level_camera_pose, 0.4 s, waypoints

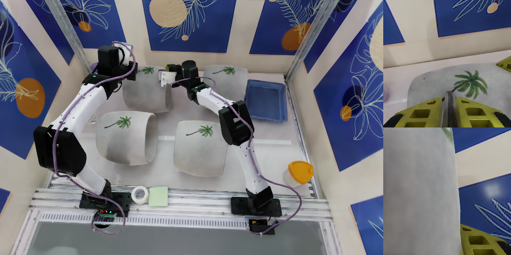R -109 730 760, -67 21 71, 16 -90 41, 11. L -241 625 676, 17 47 87, 98 2 -21, 10. Camera 930, 1 86 51, 100 -1 0
R473683440433521571516410541011 L440656419517547587598502479010

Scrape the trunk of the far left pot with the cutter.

R473683440433521571516410541000 L430659415511550586599501487000
